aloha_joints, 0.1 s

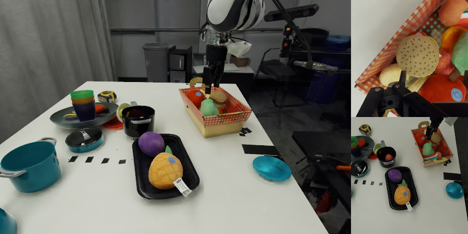R joints -27 28 -13 -112 11 141 -18, 479 -391 122, 1 -1 -100, 46 89 0, 80. Camera 566 340 399, 7 -87 -48, -100 -8 0
[-0.464, 0.484, -0.230, -1.962, 0.192, 2.455, -0.321, 0.91]

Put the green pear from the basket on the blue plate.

[-0.379, 0.429, -0.280, -2.020, 0.201, 2.442, -0.041, 0.83]
